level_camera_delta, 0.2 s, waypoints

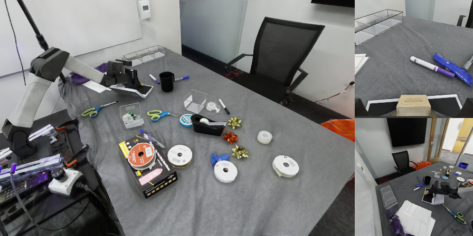R -294 564 957, 39 38 84, 91 0 -42, 50. Camera 608, -4 67 74, 100 5 0

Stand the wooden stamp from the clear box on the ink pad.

R493513481475501513497
